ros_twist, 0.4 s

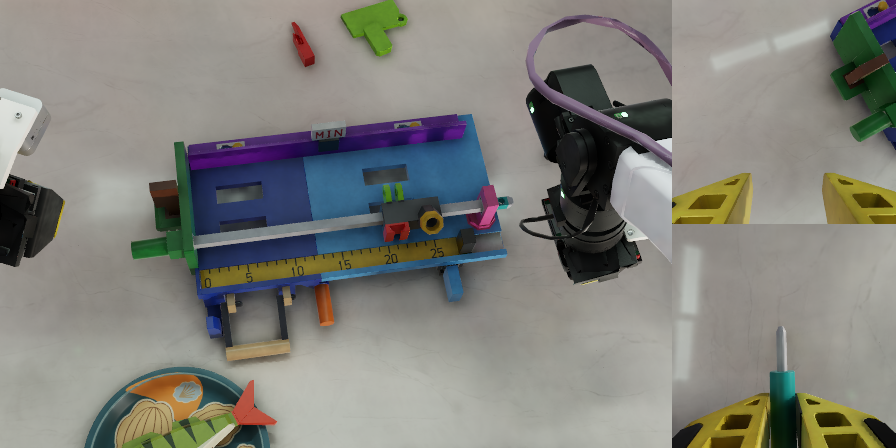R 309 -290 90, 4 -27 -96, -99 -17 1, 12. L 326 245 180, 47 -17 -86, -34 -94 0, 35. Camera 3 2 859, 40 -5 -91, -3 -100 4

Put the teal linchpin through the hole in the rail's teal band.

right_twist: {linear: {x: 0.052, y: 0.021, z: 0.070}, angular: {x: 0.68, y: 0.18, z: -0.19}}
right_gripper: {position: 0.000}
left_twist: {linear: {x: 0.000, y: 0.000, z: 0.000}, angular: {x: 0.00, y: 0.00, z: 0.00}}
left_gripper: {position: 0.036}
